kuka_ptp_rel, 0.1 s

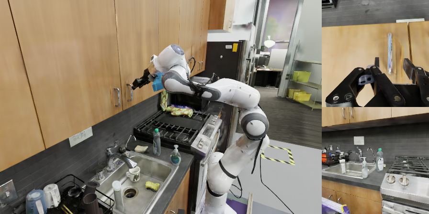R joints 13 -36 -5 -109 -19 124 19, 495 10 647, 78 -11 -62, 13 99 -1, 46. Camera -107 814 880, 46 -82 -34, -87 -49 0

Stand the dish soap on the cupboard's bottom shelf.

PTP_REL {A1 -0.06, A2 0.01, A3 0.02, A4 0.04, A5 0.11, A6 -0.08, A7 -0.01}
GRIP(45.5)
